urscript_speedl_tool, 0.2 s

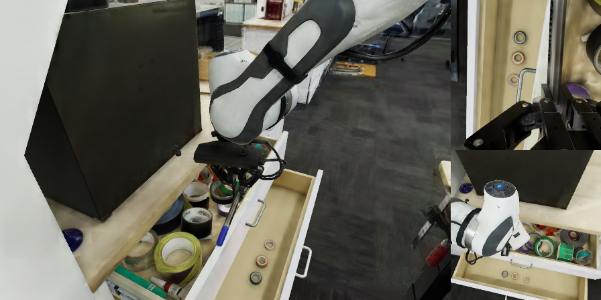R 34 471 487, 8 99 -8, -94 10 32, 15. Camera 467, 0 57 82, 100 0 0

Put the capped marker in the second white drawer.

speedl(in_tool([0.039, -0.138, 0.014, -0.35, -0.03, 0.11]), a=5)
rq_move(254)
